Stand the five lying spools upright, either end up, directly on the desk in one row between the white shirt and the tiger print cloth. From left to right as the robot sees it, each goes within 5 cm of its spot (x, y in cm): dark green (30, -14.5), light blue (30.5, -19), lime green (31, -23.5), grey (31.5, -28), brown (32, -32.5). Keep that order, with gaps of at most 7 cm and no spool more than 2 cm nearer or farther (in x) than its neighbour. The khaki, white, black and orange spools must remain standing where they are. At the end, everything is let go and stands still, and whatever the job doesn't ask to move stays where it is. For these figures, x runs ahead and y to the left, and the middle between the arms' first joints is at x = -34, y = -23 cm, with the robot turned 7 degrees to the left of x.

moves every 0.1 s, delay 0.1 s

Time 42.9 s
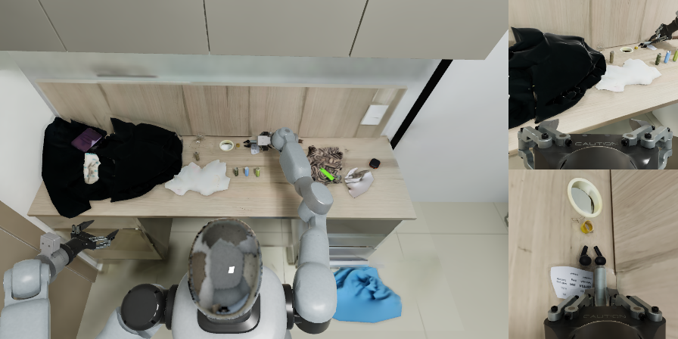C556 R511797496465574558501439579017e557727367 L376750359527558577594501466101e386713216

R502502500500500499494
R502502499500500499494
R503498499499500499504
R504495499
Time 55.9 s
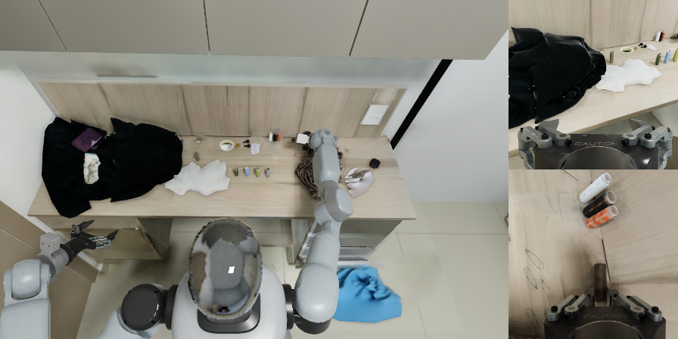C556 R565797499484575564517438577018e572727362 L376750359527558577594501466101e386713216

R500496497
R500489496
R498482496
R496477496
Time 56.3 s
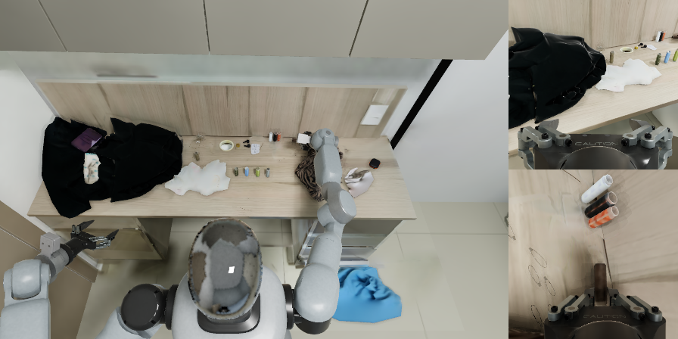C556 R566795497484576563517439578018e575728361 L376750359527558577594501466101e386713216

R495476496
R496485498
R497493500
R499498500
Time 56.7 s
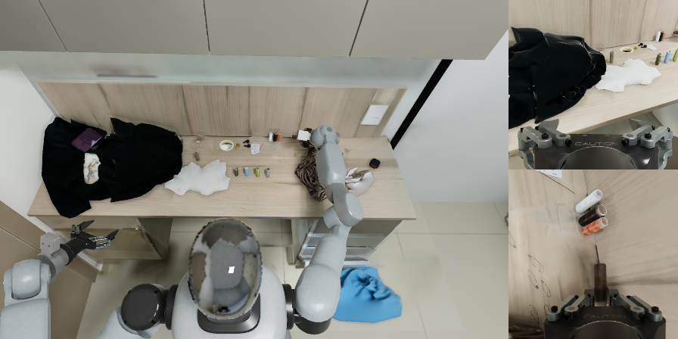C556 R565789496483576563517439577018e580728359 L376750359527558577594501466101e386713216

hold
hold
R500497498501499497500
R499495497502498495500
R496490493504494491500
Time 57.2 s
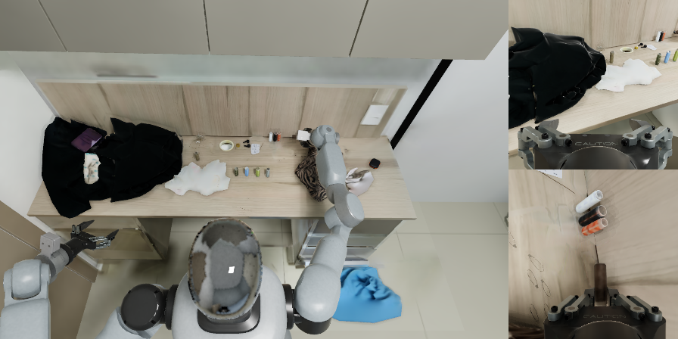C556 R565788496485575564515438577018e581728358 L376750359527558577594501466101e386713216

R494487490506492487500
R491486487507491485500
R486487484507489484500
R484491480507489484500
